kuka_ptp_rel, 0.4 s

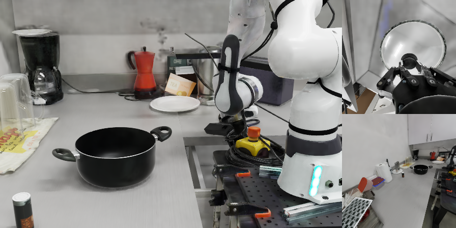R joints -71 43 -9 -129 -27 161 100, 41 -438 -64, -27 12 -96, 45 -86 -24, 45. Camera 392 891 577, -5 -95 -32, -100 6 0

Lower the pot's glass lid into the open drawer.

PTP_REL {A1 0.05, A2 4.14, A3 -0.40, A4 3.25, A5 1.16, A6 0.40, A7 2.07}
GRIP(5.4)
